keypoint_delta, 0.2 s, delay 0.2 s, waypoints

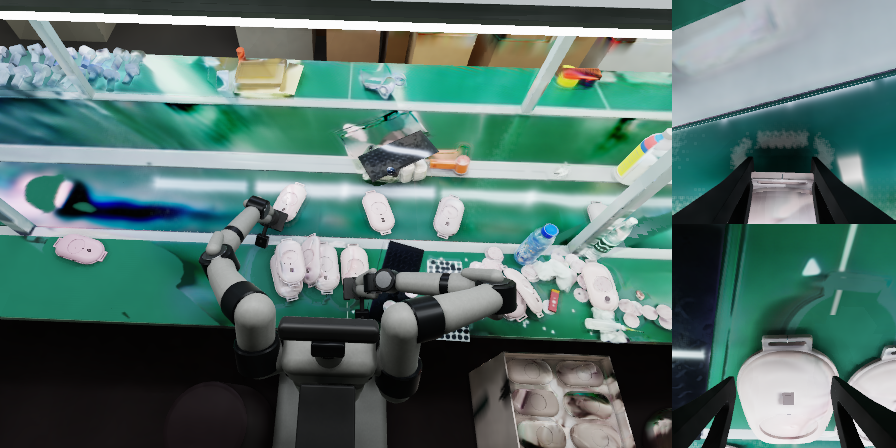R 81 1254 469, -1 97 25, -100 -1 -3, 59. L -208 1297 750, 13 94 32, -93 0 37, 36. Camera 1310, 0 87 50, 100 -1 0

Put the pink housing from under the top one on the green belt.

R496531500503501501494501501 L500490499482501506515502494
